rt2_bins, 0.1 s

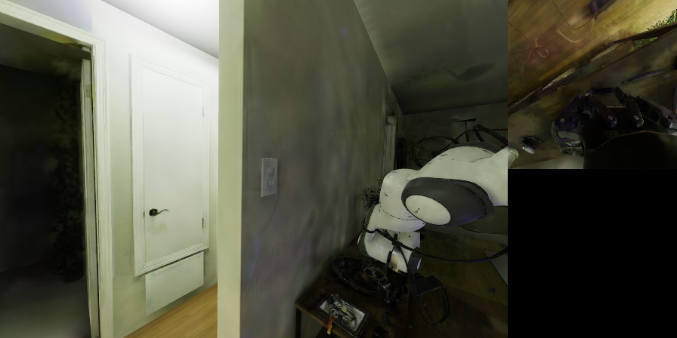R 446 409 23, 10 9 -99, -87 49 -4, 52. Camera -464 345 612, 71 70 -5, 70 -71 2

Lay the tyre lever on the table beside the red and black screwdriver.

0 128 128 128 128 128 128 136
